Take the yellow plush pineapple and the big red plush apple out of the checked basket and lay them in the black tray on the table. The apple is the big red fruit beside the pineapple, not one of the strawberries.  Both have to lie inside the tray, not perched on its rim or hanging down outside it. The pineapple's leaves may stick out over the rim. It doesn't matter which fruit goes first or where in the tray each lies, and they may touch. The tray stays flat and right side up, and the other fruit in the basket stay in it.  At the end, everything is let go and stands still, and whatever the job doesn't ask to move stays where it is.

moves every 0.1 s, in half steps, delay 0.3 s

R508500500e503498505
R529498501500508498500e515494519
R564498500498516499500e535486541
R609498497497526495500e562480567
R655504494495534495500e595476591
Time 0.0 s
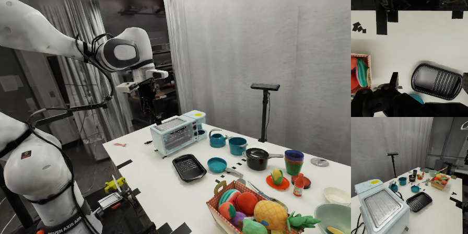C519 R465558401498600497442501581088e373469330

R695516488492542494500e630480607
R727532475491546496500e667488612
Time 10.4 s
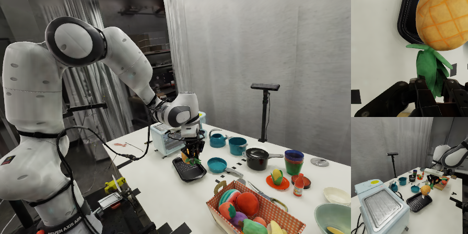C519 R501624418498600501584501554021e433480364

R513518517
R511514518
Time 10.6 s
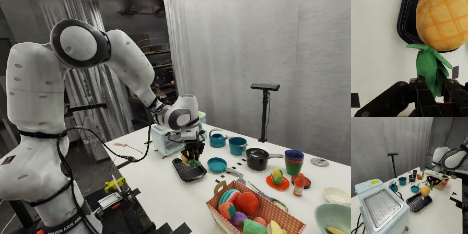C519 R501626418498600501584501554021e434481365

R509514518
R506514517
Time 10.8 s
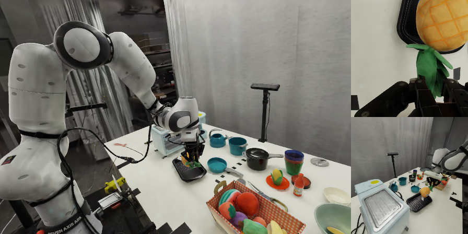C519 R501627418498600501584501554021e435481365

R506514517
R508510515
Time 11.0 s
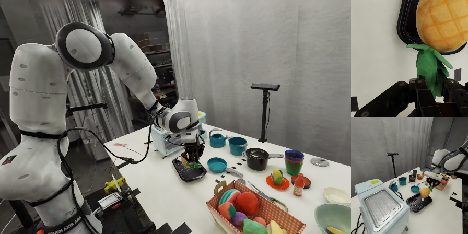C519 R501628418498600501584501554021e436482366

R510506514
R512502514
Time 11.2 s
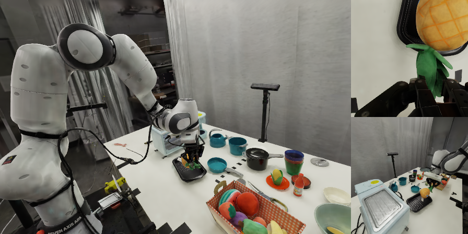C519 R500630419498600501584501554021e436482366

R512500514
R512500514
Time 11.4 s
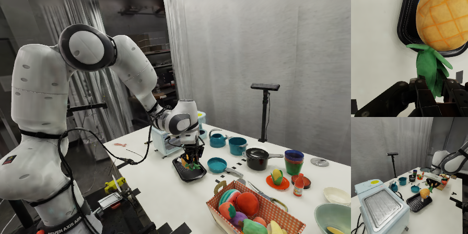C519 R500630419498600501584501554021e436483366

R509500512
R509500510
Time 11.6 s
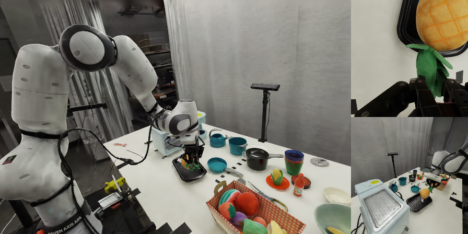C519 R500630419499600501584500554021e436483366

R506502507
R503500503
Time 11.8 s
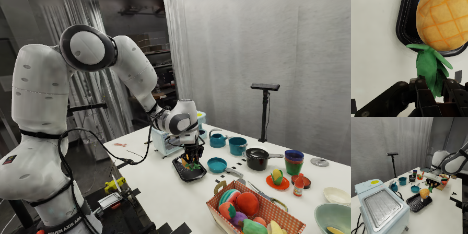C519 R501630420500600500584500554021e437483367

hold
hold
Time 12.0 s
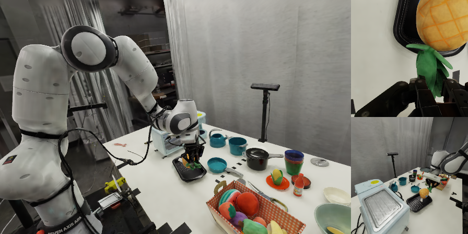C519 R502630420500600500584499554021e437483367

R495498497
R495498497
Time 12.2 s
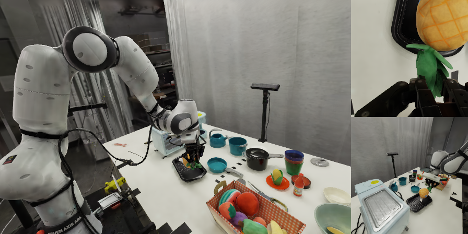C519 R502630421500600501584499554021e437484367

R495498497
R497498497
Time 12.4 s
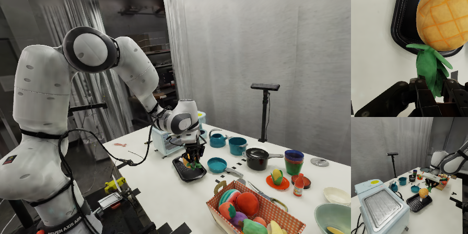C519 R502630421500600500584500554021e437484367

R497498495
R499498496
R499498496
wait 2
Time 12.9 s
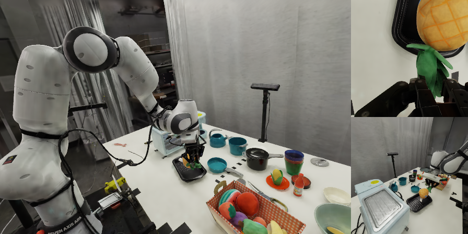C519 R501630421500600500584500554021e437484367

hold
hold
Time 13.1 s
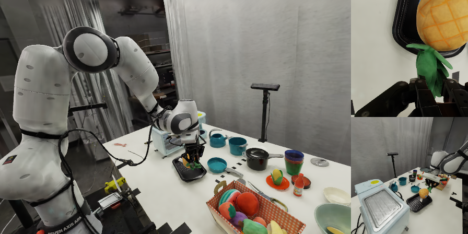C519 R501630420500600500584500554021e437484367

hold
hold
R503508503
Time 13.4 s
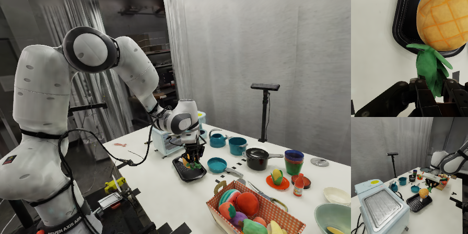C519 R501630420500600500584500554021e438484367

R508520506
R507538504
R508558506
R508568506
R512572507
R515564509
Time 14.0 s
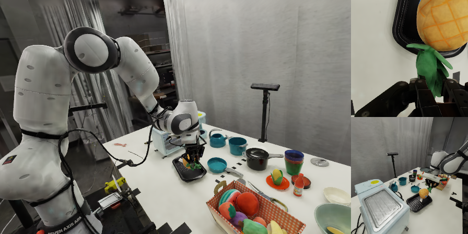C519 R501633420498600499584502554021e439485368

R515556511
R510542508
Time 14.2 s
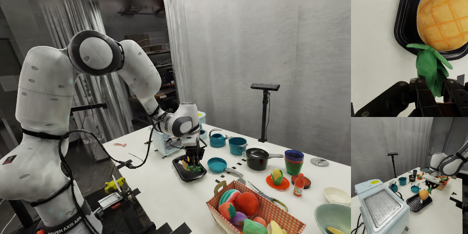C519 R501637420497600499584503554021e442487368

R505534505502500493490
R505524505502500493490
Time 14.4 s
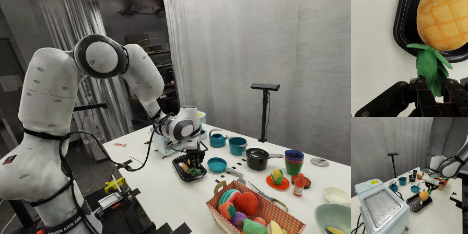C519 R501640420497600499584503554021e443489369

R505518505500500494490
R506514507500500494540
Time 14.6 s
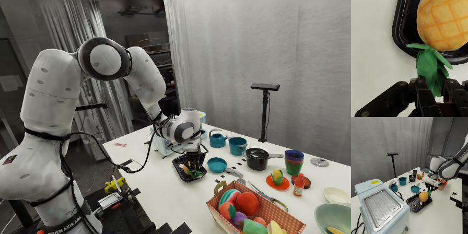C519 R501642420497600499584503554021e444490369

R508512506502500493540
R508510506503500495540
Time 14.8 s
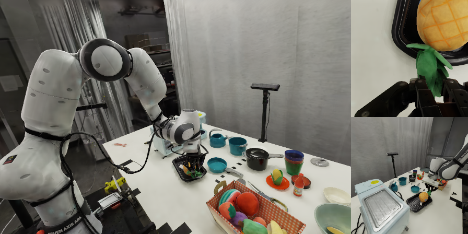C519 R501642420497600499584503554021e444490370

R507510504503500495540
R505498503501500496540
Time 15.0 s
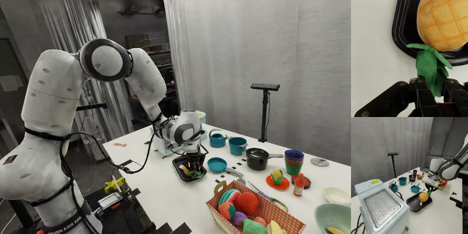C519 R500642420497600499584503554030e444490370

R503484503501500496540
R506446499501500496532
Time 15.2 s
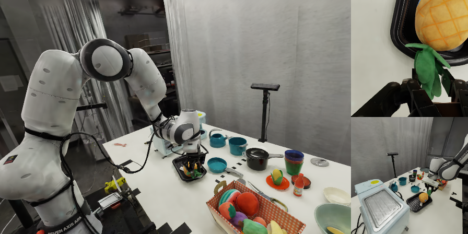C519 R501642420498600500584502554051e444490370

R507410496501500496524
R514382476503488497515
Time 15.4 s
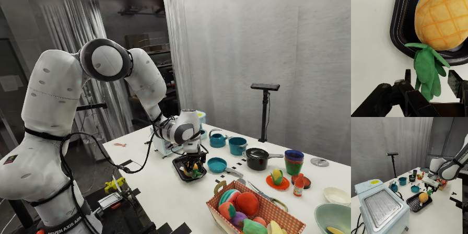C519 R501642420498600500584502554064e444490370

R517368454508476498507
R522388431510466498500
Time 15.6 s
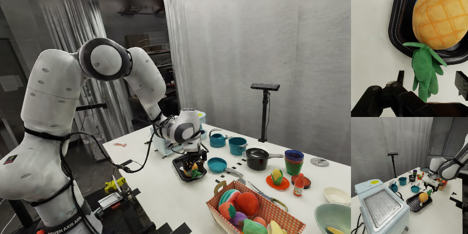C519 R503639421500600500584500554081e442488369

R524416416512460497500
R508454432508470500500
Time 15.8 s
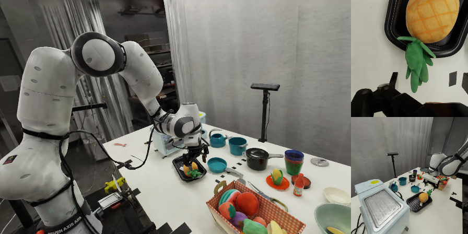C519 R506630420502600501582498557088e439484366

R507476436508468500500
R512488441510466499500
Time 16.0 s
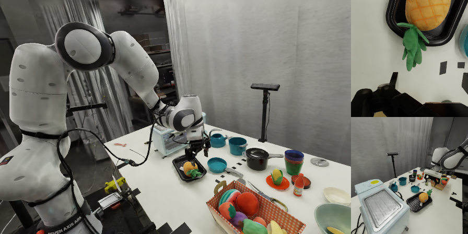C519 R510621414504600504576494564088e435480361

R523492436514462498500
R535494427516460496500
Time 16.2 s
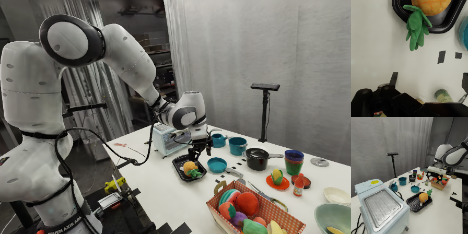C519 R512619409504600505572493569088e434479358

R541496426517458494500
R543498427516458492500
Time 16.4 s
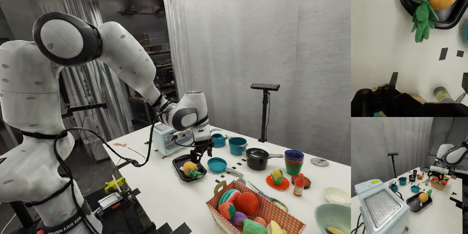C519 R514618405503600507566492575088e434478356

R542502431516458492500
R546506437516460492500
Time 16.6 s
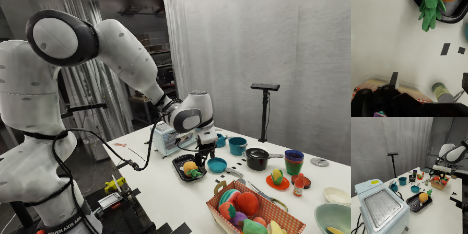C519 R518618396503599511556489582088e435478352

R550508438518460491500
R557508440518460491500
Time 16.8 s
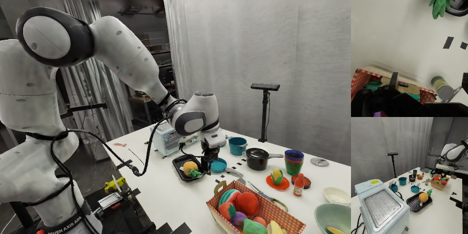C519 R521617391503599513549487586088e435478349

R561508441518458491500
R561508441519458493500
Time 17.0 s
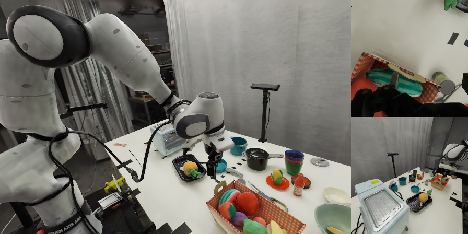C519 R523617386503599516540484590088e436479346

R560506444519460495500
R558506444520460497500
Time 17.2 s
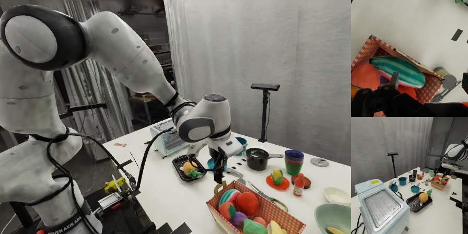C519 R528617380504598519531481593088e437480342

R557506446518466498500
R554506453516472498500
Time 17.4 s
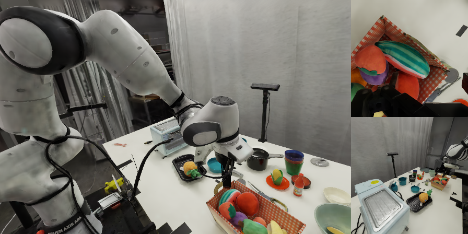C519 R531617374504597522521478595088e439481338

R545506466514480498500
R538514480512486499500
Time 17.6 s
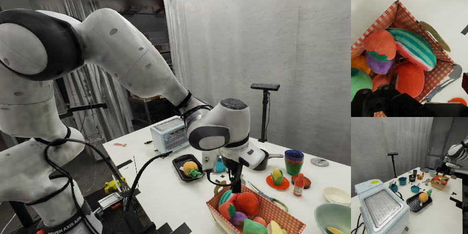C519 R536617367503597525511475596088e442484333

R530518488510490499500
R525522494508492500500
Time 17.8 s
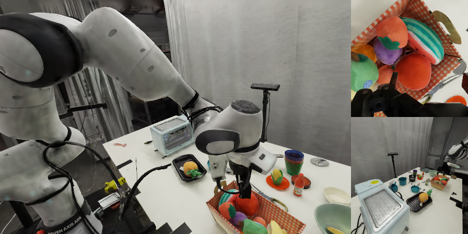C519 R539618363502596527508473596088e443485330

R521522495506494500500
R521520493506494500500
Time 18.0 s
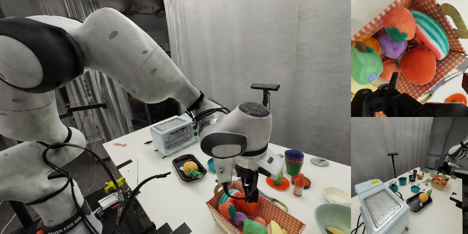C519 R541618362502596528506472596088e444487329

R516516492504494501500
R513518493504494501500
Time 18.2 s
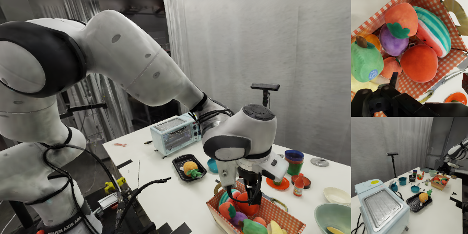C519 R542620361502596529506471596088e446488328

R509522496502494501500
R508526498
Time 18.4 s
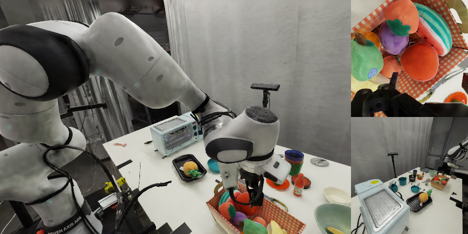C519 R543620361502595530506470595088e447489328

R506522499
R505518497
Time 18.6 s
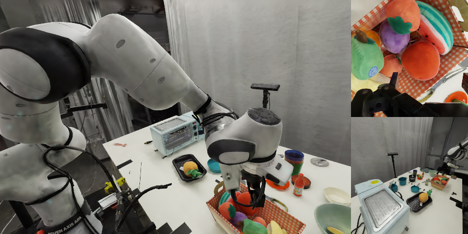C519 R544621361502595530506470595088e448490327

R505514497
R505510497
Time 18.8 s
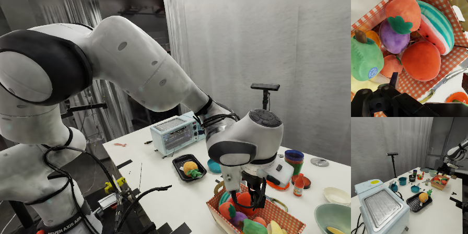C519 R544622361501595531506469595088e448491327

R505508497
R505508497
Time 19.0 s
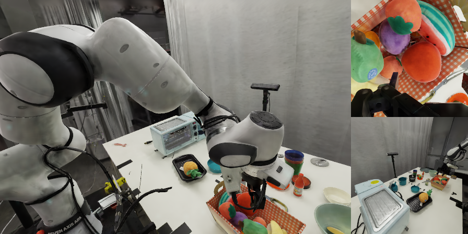C519 R544623361501595531506469595088e448491327

R504506499
R502504501
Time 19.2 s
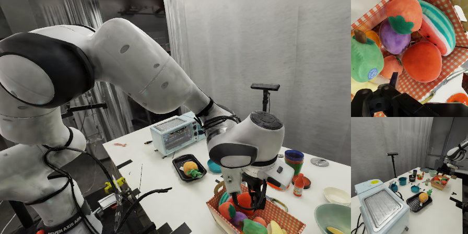C519 R544623361501595531505469595088e449491327

hold
hold
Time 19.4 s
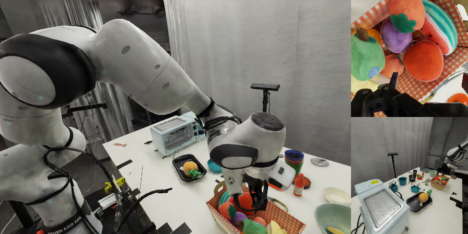C519 R544624360501595531504469595088e449492327

hold
hold
